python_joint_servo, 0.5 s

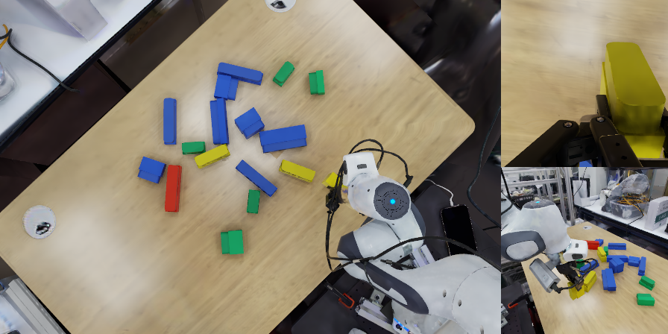R joints -3 -10 -7 -165 5 166 -22, 391 -71 102, 17 0 -98, -11 99 -2, 31. Camera 520 119 1339, 5 -5 -100, -71 -70 0
arm.servo_j([-0.058, -0.171, -0.122, -2.881, 0.093, 2.903, -0.389])
arm.gripper.move(0.031)

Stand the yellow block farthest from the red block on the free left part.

arm.servo_j([-0.033, -0.161, 0.175, -2.676, -0.092, 2.424, -0.049])
arm.gripper.move(0.000)
